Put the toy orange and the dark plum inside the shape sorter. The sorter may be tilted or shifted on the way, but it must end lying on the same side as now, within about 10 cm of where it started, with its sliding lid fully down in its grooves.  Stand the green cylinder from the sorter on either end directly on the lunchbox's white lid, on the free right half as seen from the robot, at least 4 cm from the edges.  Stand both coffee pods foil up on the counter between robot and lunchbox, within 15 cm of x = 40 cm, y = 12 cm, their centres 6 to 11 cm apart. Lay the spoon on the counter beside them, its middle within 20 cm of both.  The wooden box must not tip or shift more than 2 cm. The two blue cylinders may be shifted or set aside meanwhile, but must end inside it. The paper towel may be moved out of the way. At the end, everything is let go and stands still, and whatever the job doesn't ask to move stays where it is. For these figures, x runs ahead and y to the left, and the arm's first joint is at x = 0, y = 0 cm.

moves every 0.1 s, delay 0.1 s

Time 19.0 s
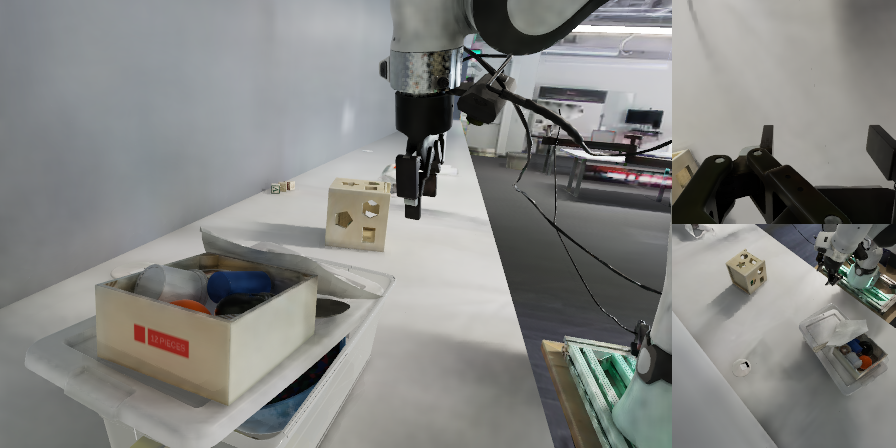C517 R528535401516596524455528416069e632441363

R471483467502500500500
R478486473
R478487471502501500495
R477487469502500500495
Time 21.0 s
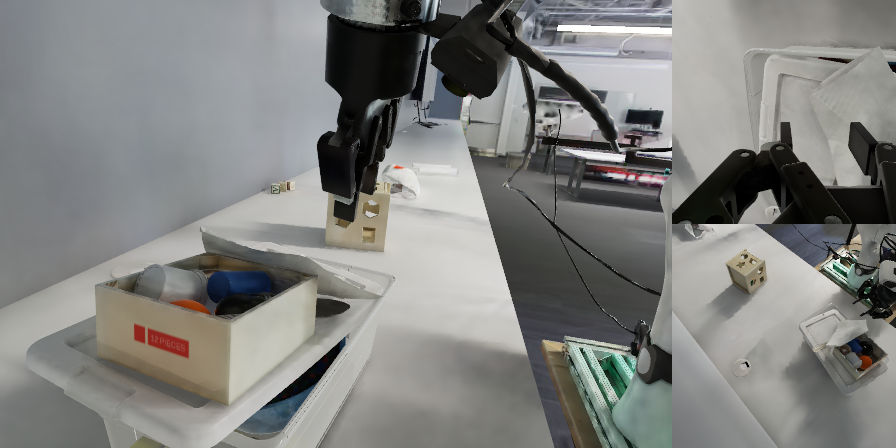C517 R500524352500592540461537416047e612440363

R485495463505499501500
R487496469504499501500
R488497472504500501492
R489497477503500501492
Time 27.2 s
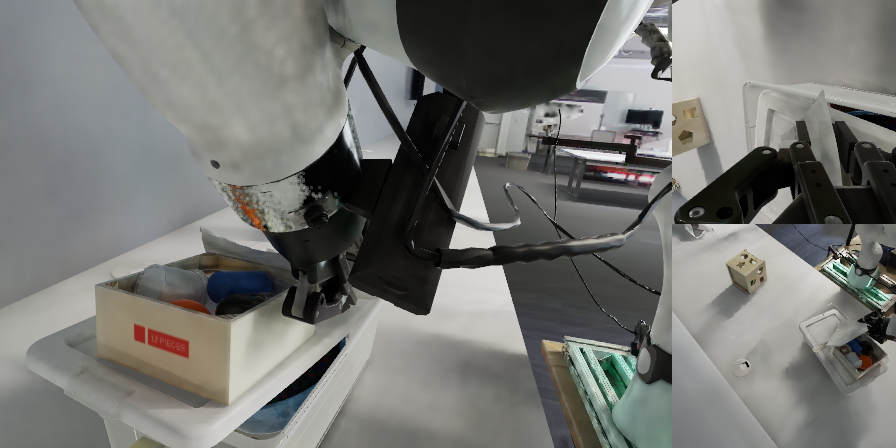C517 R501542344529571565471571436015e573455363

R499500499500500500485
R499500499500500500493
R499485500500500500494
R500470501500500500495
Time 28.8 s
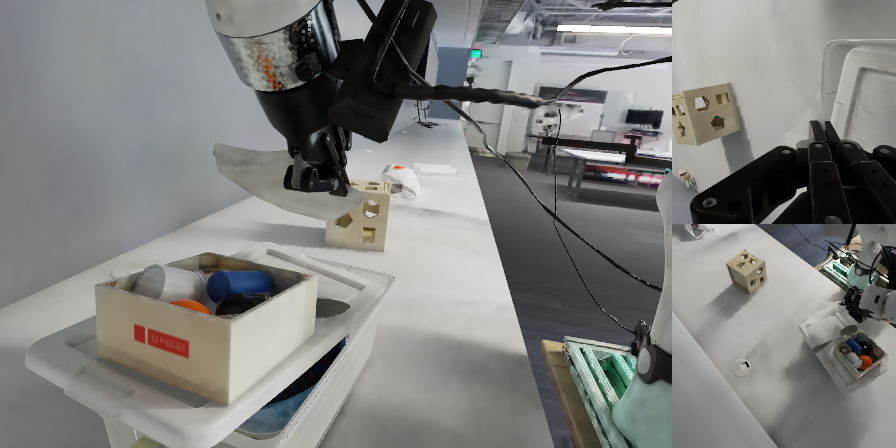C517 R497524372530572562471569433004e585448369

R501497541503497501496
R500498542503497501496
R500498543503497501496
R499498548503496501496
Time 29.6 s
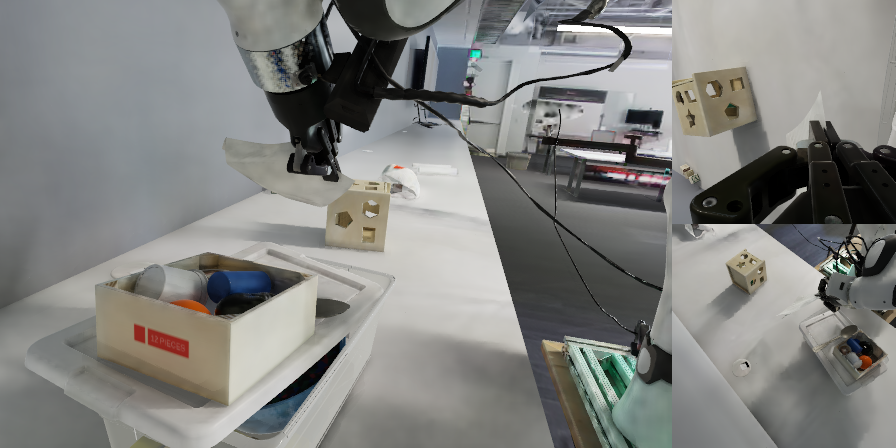C517 R495524396528573562472568433004e589446372

R500498539503497501496
R500498540503497501496
R499498541503497500496
R499498546503497500496
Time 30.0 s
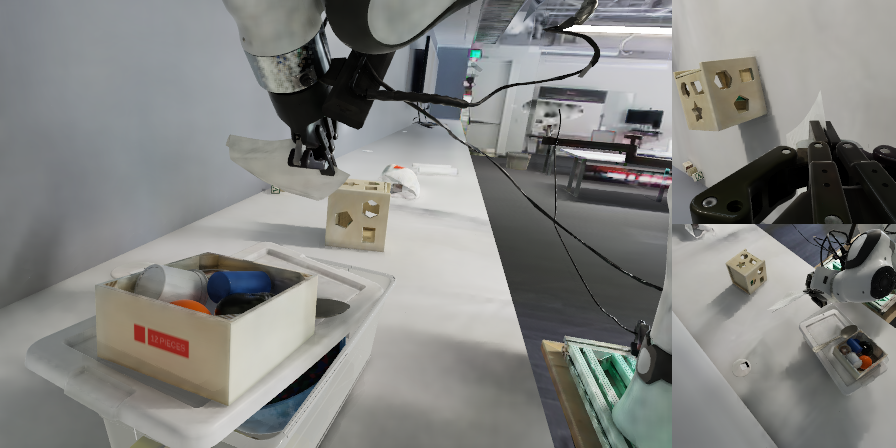C517 R494525408527573562472568432004e591445374

R500498537503497500496
R499500539503497500496
R498502540503497500496
R497503545503497500496
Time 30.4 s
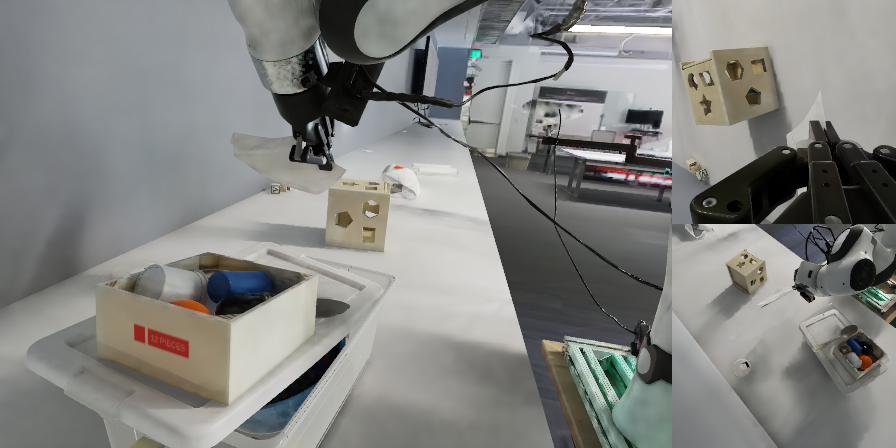C517 R493525420527573563473568432004e591445376

R498503536503497500496
R497510536502497500496
R495516536502497500496
R494521540502497499496
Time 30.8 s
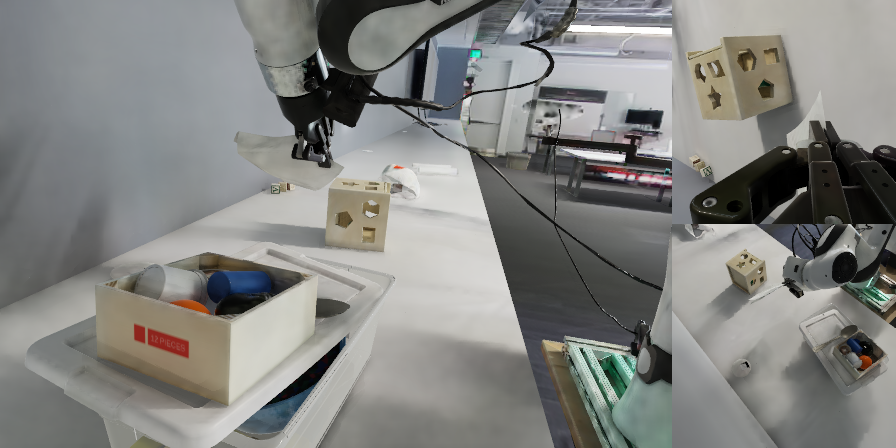C517 R492527431525573563473568432004e590446379

R495518532503498499496
R495525528502498499496
R494532525502498499496
R493538525502498499496
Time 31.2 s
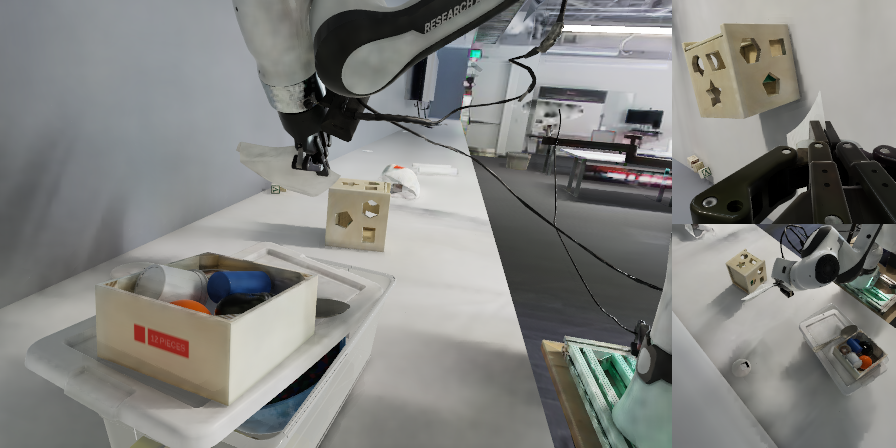C517 R491533440525573563474568432004e588447382

R494531520503498500496
R494535517
R495538513503500501496
R495544512503500501496
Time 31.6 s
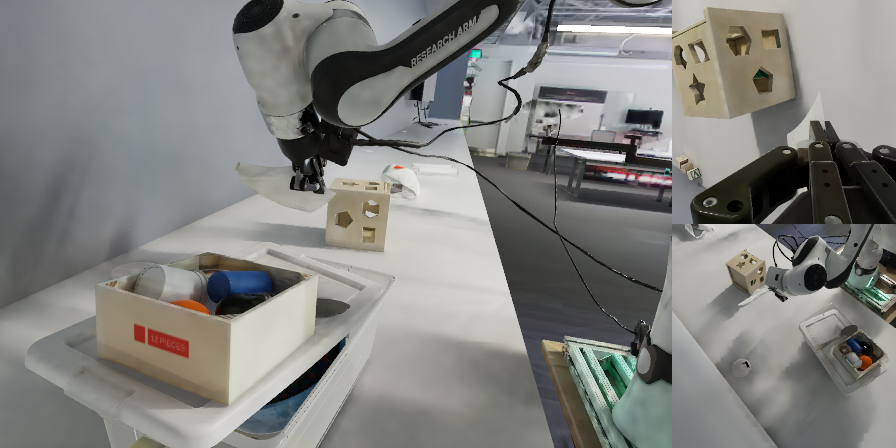C517 R490544446525573563476568431003e584450385

R496536509
R496537509503500501496
R496534508503500501496
R496533508503500502496
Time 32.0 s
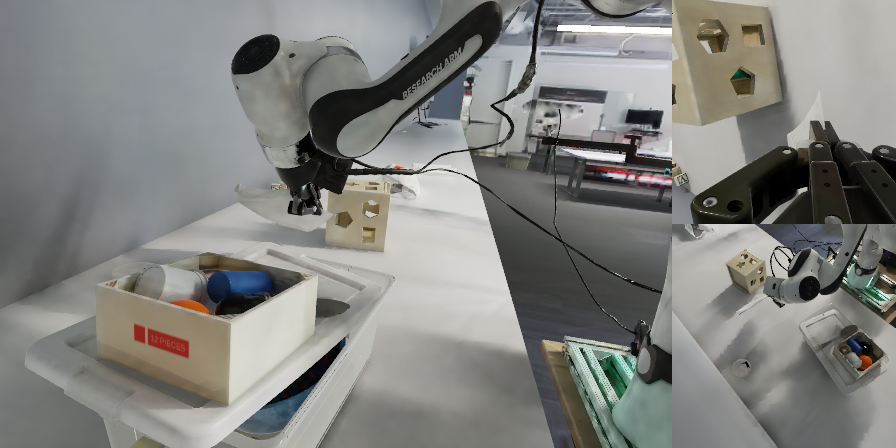C517 R489555448525573564476568431003e579452388

R496530507503501502496
R497523506503501502496
R497519504503500502496
R497516503503500502496
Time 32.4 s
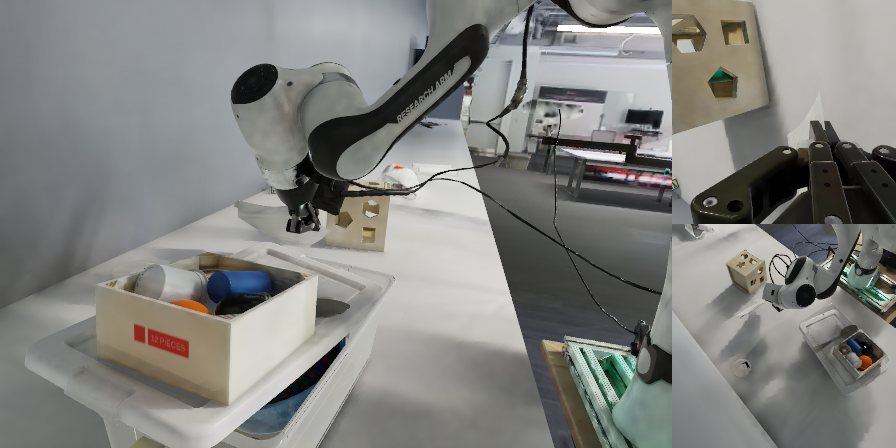C517 R489562450525573563476568431003e576455390

R497514502503500501496
R498513502
R498513502503500502496
R497513502503500502496
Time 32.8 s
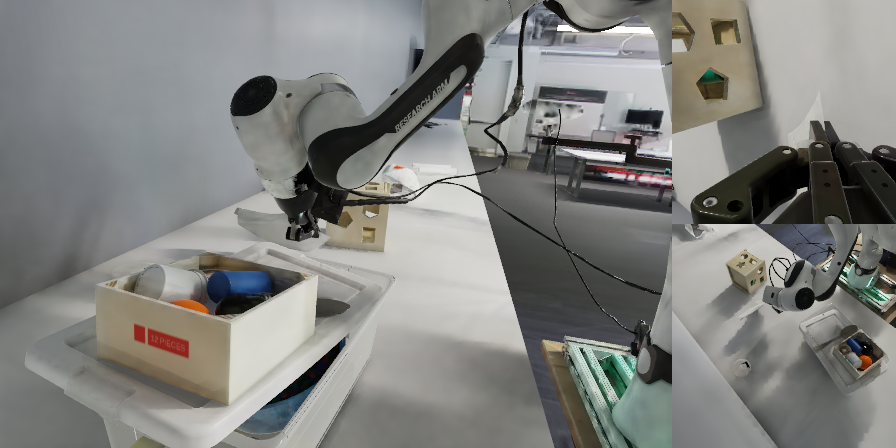C517 R489565450525573564476568431003e575456391

R497513501503500502496
R498511501503500502496
R498508501
R498508500
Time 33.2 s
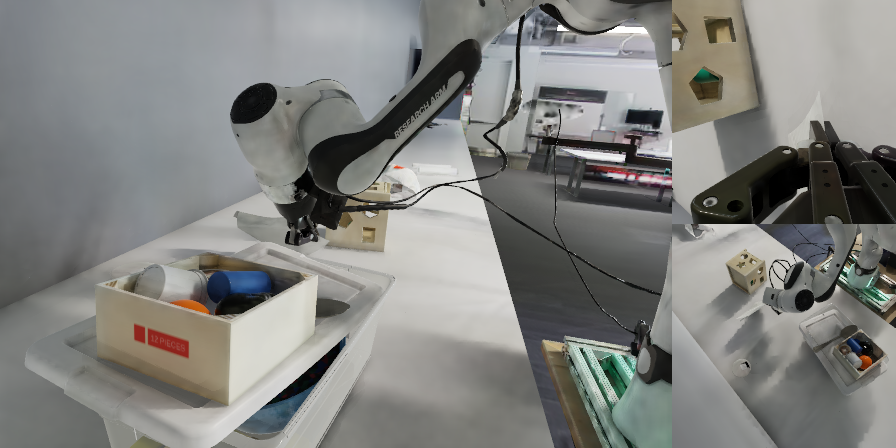C517 R489567450525573564476569431003e574457391

R499507500
R499507500
R499507499
R499506498
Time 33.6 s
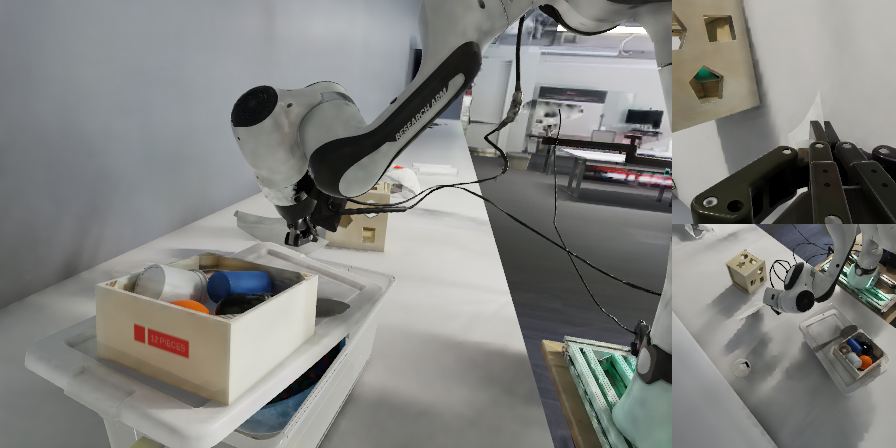C517 R489567451524572565475570433003e574457391

R500505498
R500505498
R500504498
R500504499
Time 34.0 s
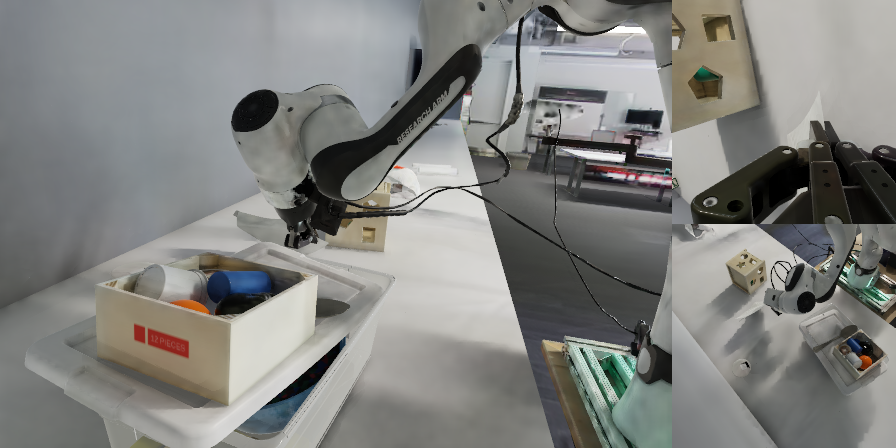C517 R489568450524571566475570433003e574457391

R500503499
R500502500
hold
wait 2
R500501500499500499531
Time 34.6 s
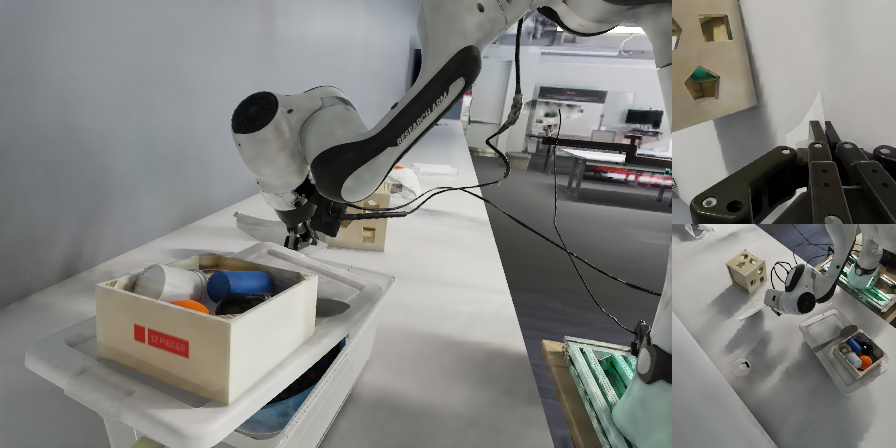C517 R489569450524571566475570433004e573457391

R500500500499500500530
R500500500499501499529
R501494502500501499519
R500489502501501500509
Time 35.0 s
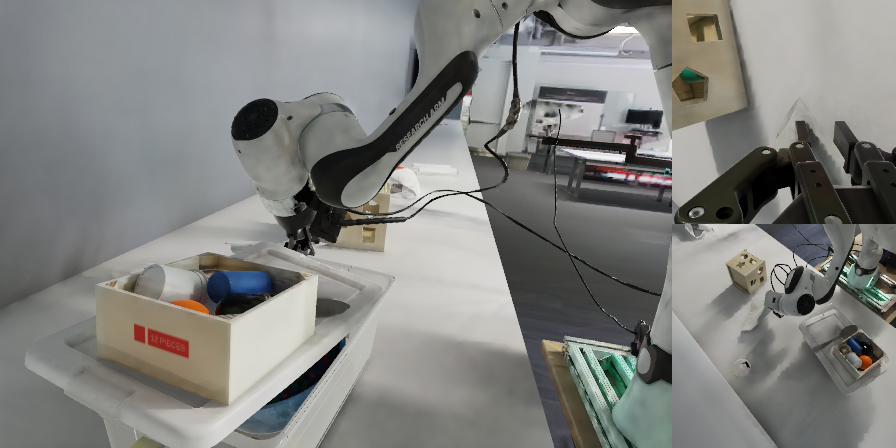C517 R489572450524572565476569432034e573458392

R499488502
R498477493
R497466485
R499446486
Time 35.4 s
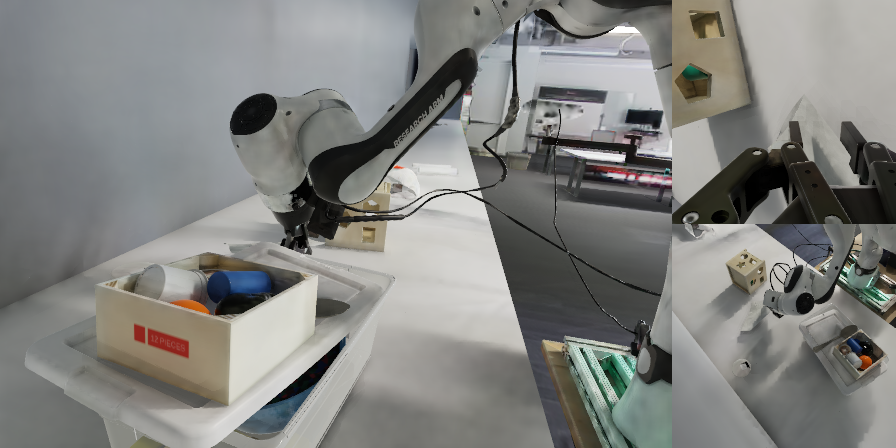C517 R487568449523573565473569432035e574457391

R501430488
R504420493
R506417495500499498500
R505427481493500500500
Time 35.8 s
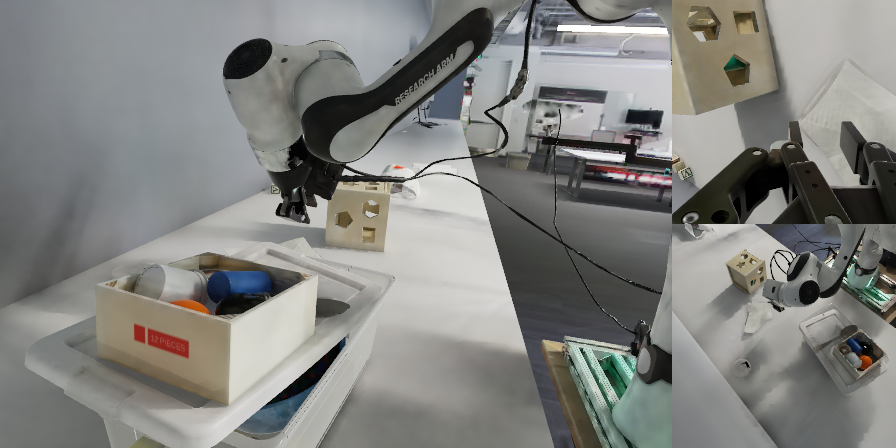C517 R486547448523573565473569433035e580452387

R502437466488501503500
R499459455484501504500
R498476451482501505500
R499490458485501504500
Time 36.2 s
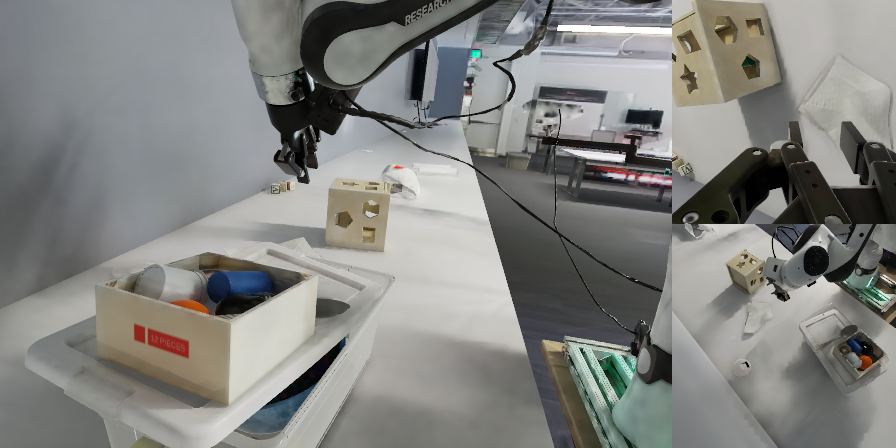C517 R484531436518583552467555423035e587447383

R499497460485501504500
R498499458484501504500
R497499463485500504500
R495497461484500506494
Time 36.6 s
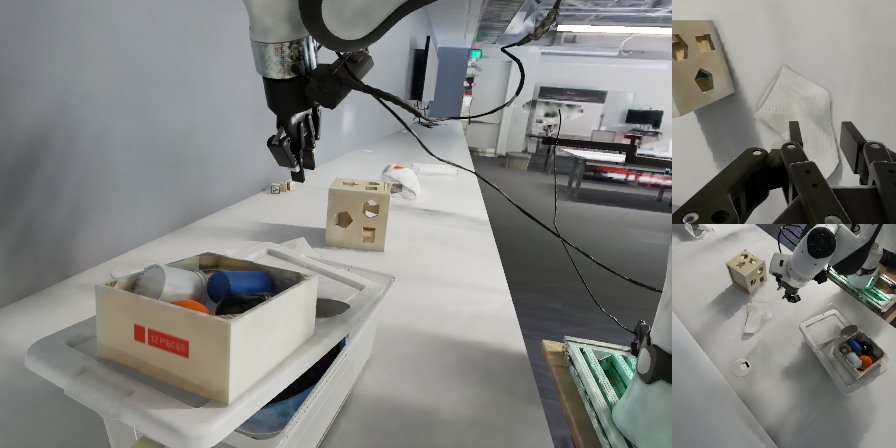C517 R483530423515592537462540416035e590446381

R494497459483500507494
R495497463485500507500
R496497462485500507500
R496498459484500508500
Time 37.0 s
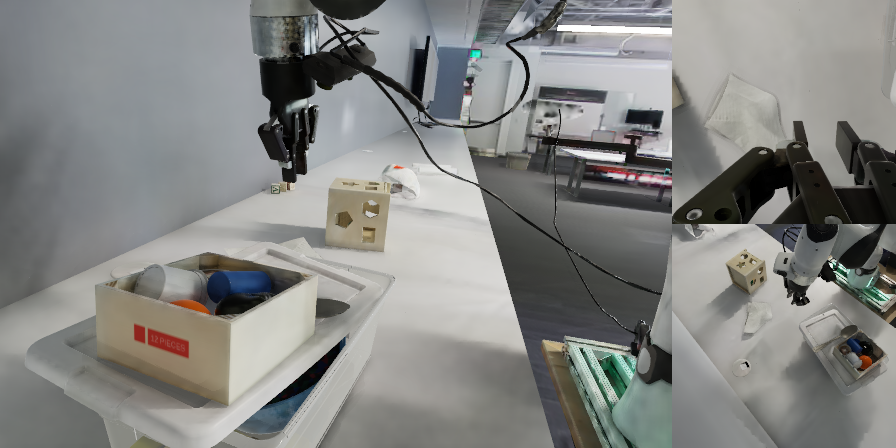C517 R480529410508598520458521412029e592445379

R498500463486500507500
R500500461486500507500
R500501459485501507500
R501501463486500506500
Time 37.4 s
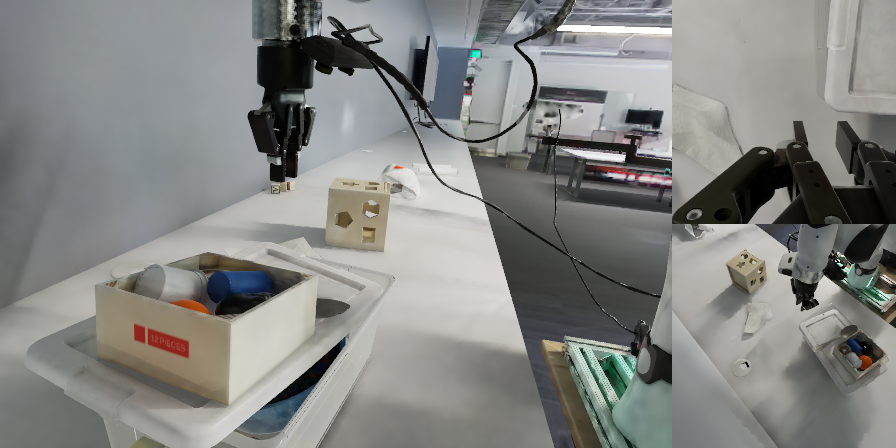C517 R477528397500600502456502410029e595444378

R500503462486500507500
R499504459486501507500
R500505460487501507500
R500512460489501506495
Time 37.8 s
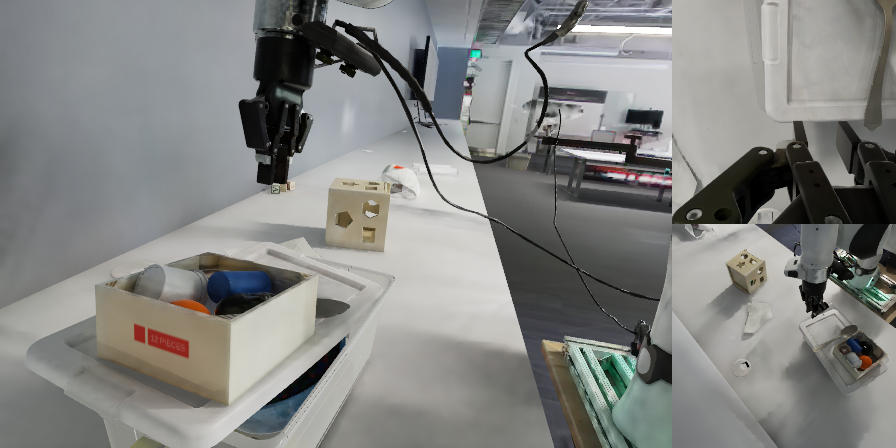C517 R474527385493599485454483413029e597443377

R499517461491500505495
R499521463493500504500
R501518472495499503500
R501519477497499502500
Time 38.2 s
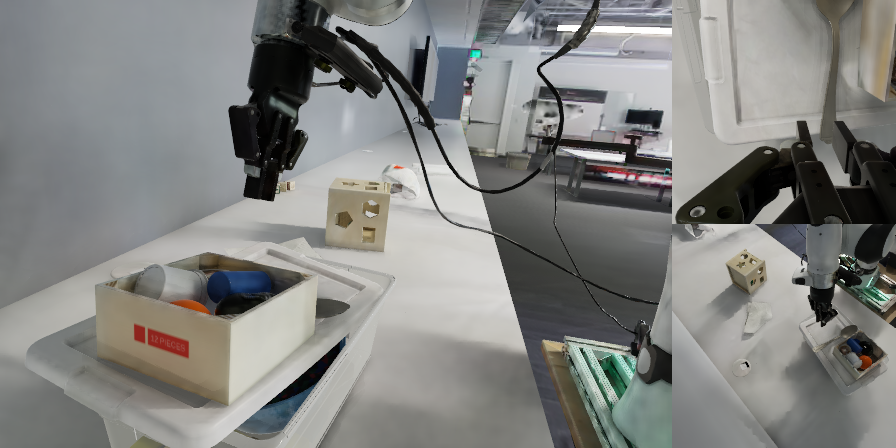C517 R472531374488596476454473415023e598443376

R500518482
R500518484
R499518485
R499517486
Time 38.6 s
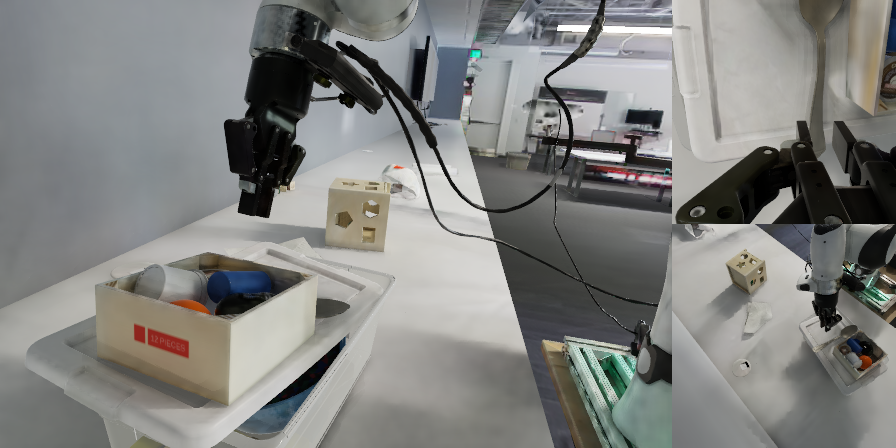C517 R472534370486596475455471415023e597443375

R499516488
R499515489
R499514489
R499513489
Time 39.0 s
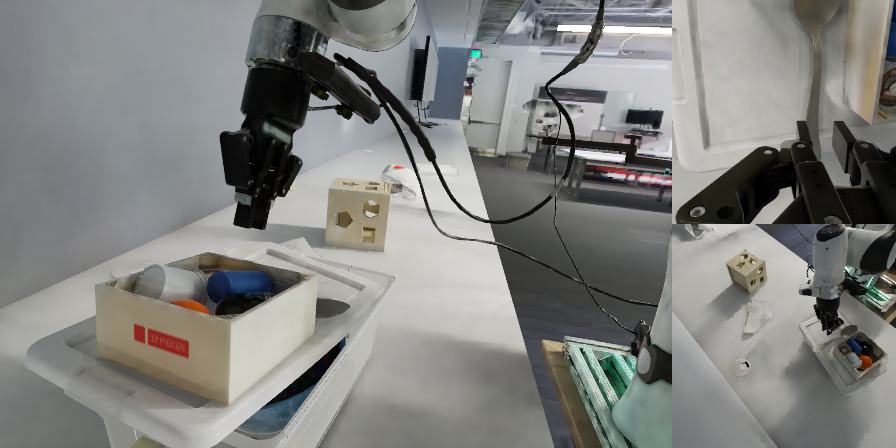C517 R471537368486596474456471415023e596443375

R499512490
R500510492
R500509494
R501507495
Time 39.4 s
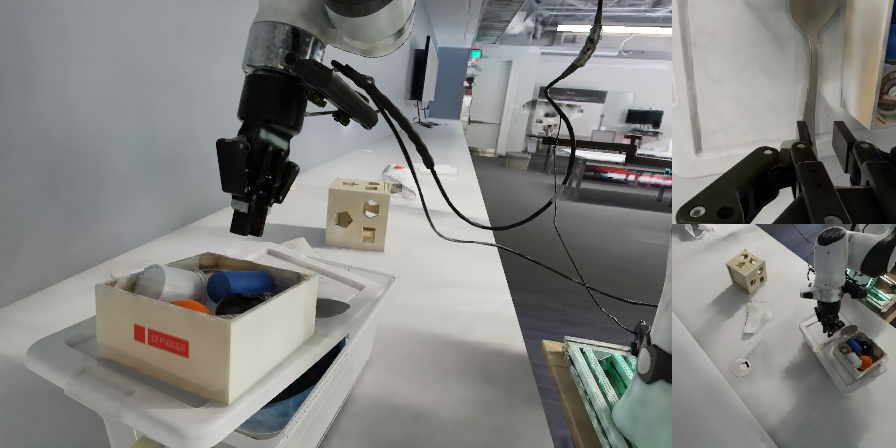C517 R471538367486596474457471415023e595443375

R501507495
R501507495
R501507495
R501506496
R501504498
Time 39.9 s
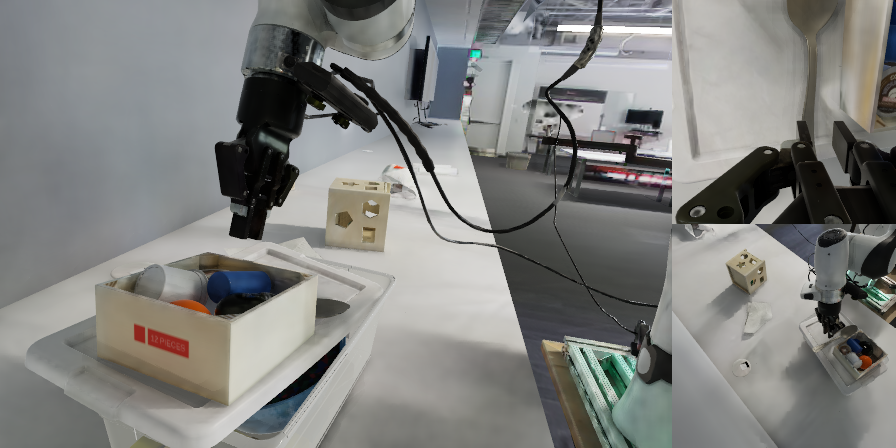C517 R471540365487596474456471415023e595444375

R501502500
hold
hold
hold
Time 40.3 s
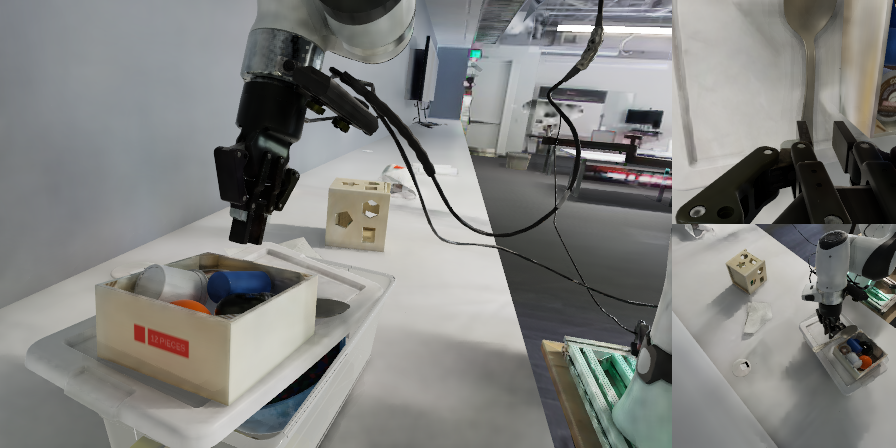C517 R471540365487596474455471415023e595444375

hold
hold
hold
hold
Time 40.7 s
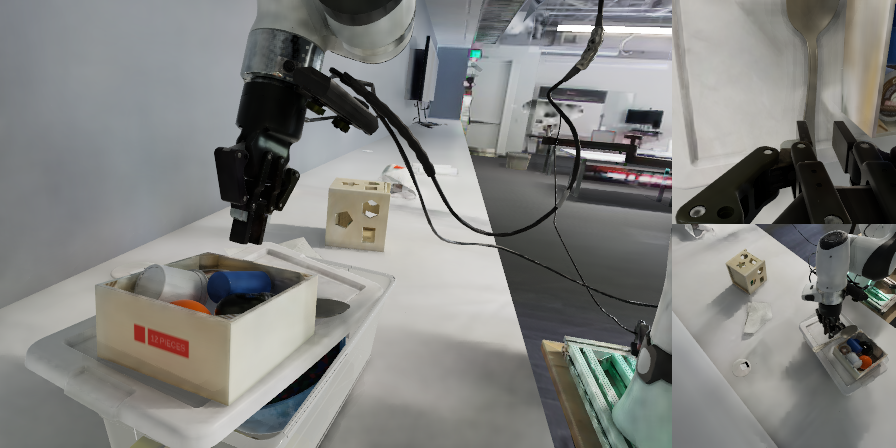C517 R471540365487596475456471415023e595444375

R498510497499501500500
R497518495499502500500
R497521494
R496522493499502500500
R496520494
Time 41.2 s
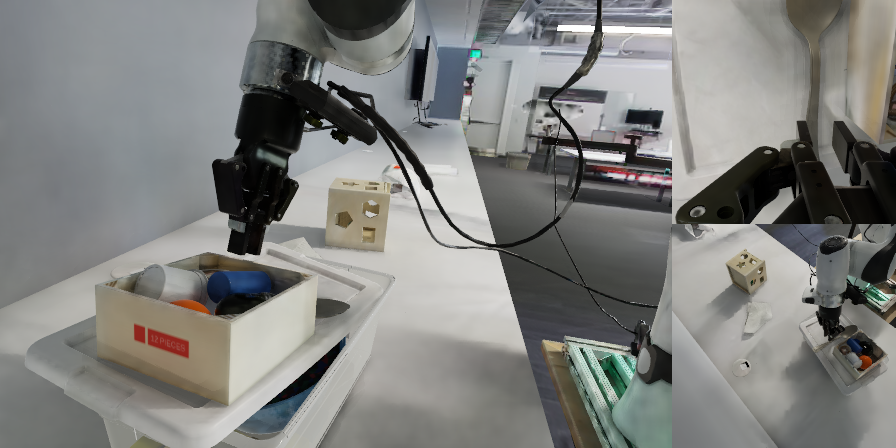C517 R470545364486596475454471416023e593444376

R497517495
R497514496500501500500
R498509497
R498508497
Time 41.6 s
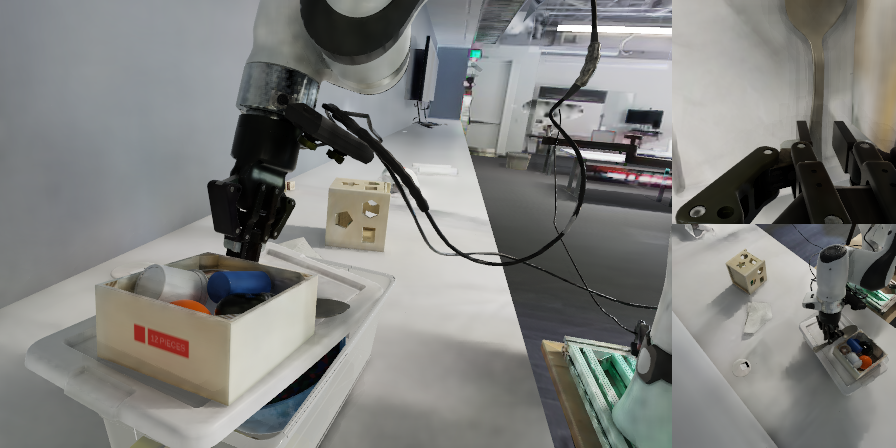C517 R470549363486596475453471417023e591445376

R498508497
R498510497
R498511497
R499509498
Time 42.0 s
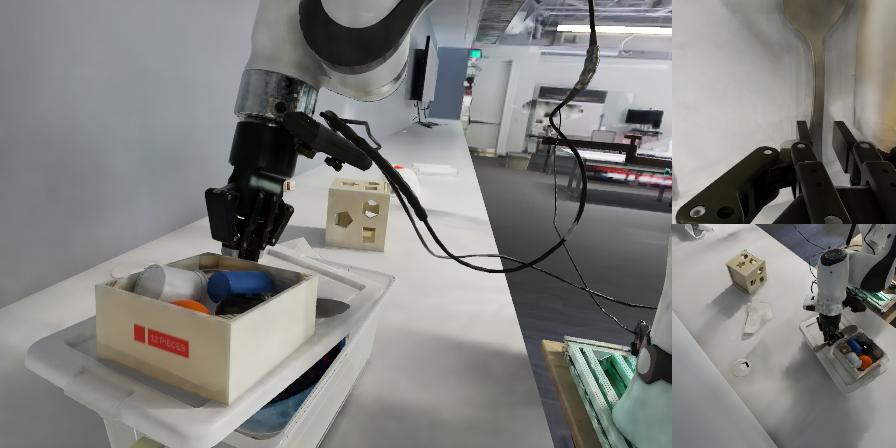C517 R469551362485596475453471417023e590445377

R499506499
R499504499
R499502499
hold
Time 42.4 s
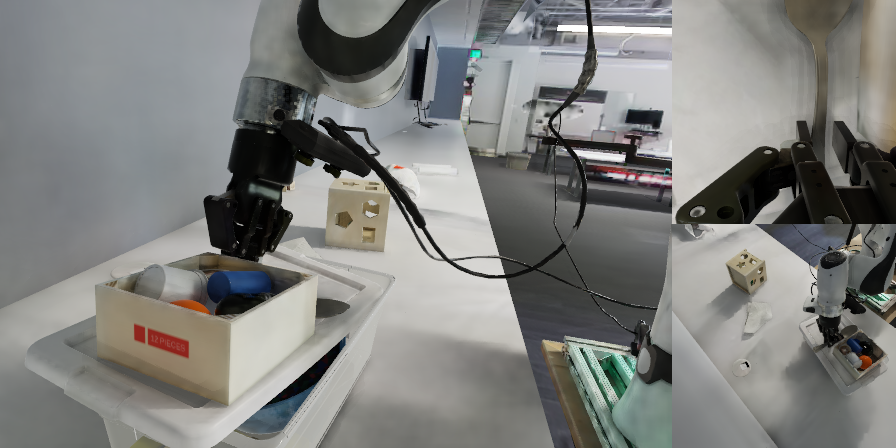C517 R469553362486596475453471417023e590446377

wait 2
R500501500500501500476
R500501500500500500476
R500500500500500500480
R500500500500500500488
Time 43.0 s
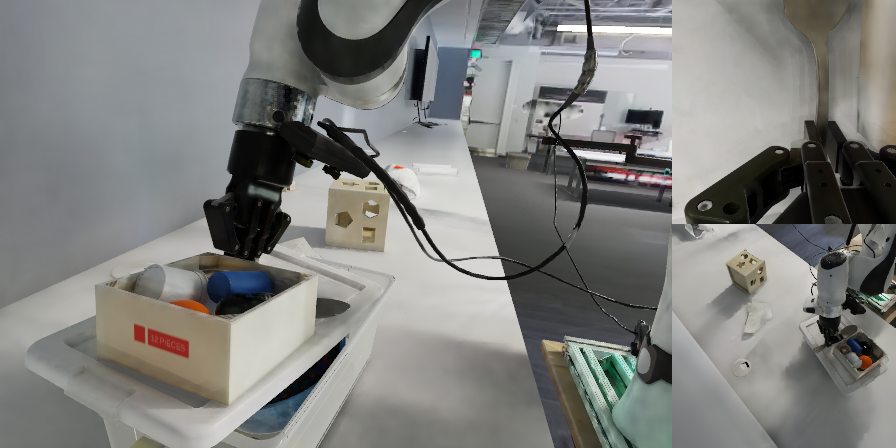C517 R469553362485596475453471417011e589446377

R500500500500500500488
R500500500500500500488
R502485504
R504470508
R507452513
R512438517
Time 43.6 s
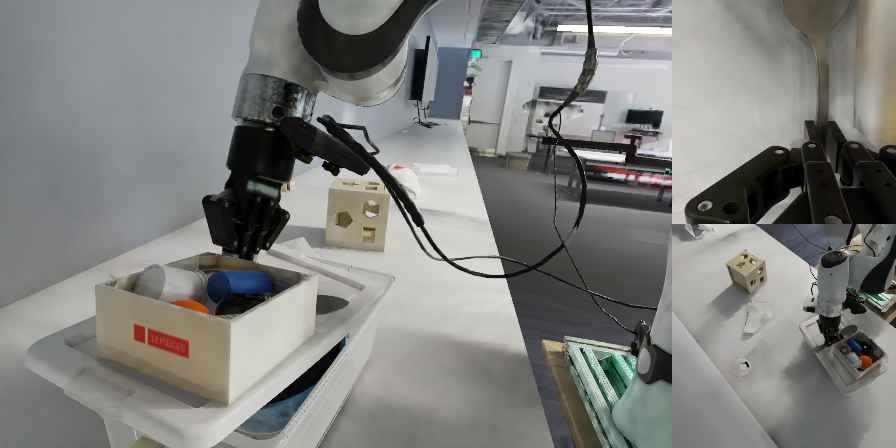C517 R468549362484596475453471417011e592445376

R522432517500496498490
R530432513500491498490
R539450502500483498490
R544469492500477498490
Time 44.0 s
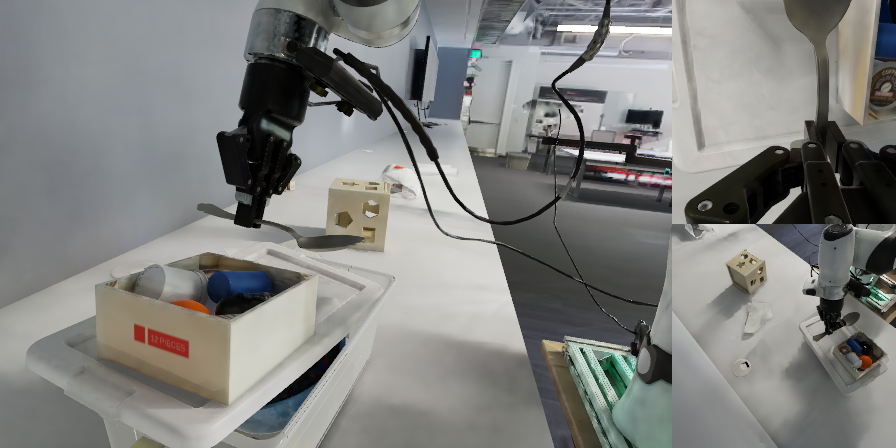C517 R473532367486596477457473414011e599442374

R547485485500474498490
R549494482500472498490
R551498479500471499490
R551497478500471499490
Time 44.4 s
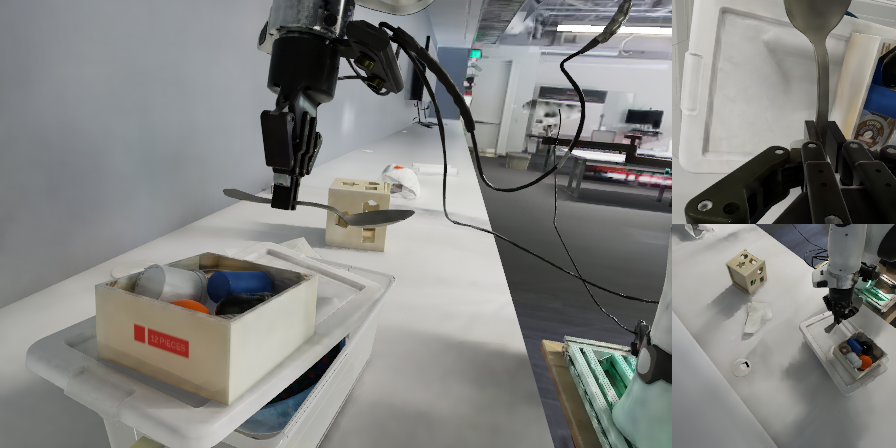C517 R484529362494597477480477405011e606441370

R552496478500471499490
R552494479501471499490
R552494480500471500490
R552494480501471500490
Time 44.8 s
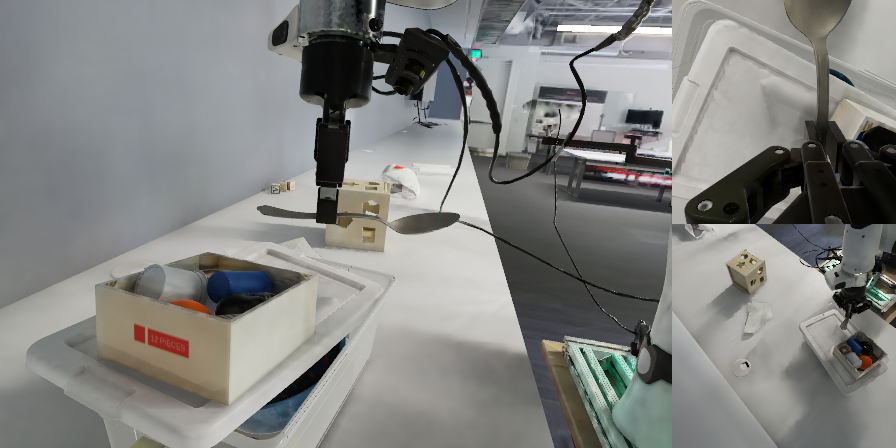C517 R497530356502598480507480402011e614440367

R552495481501471500490
R552495481501471499490
R552495482501470499490
R551496483501470499490
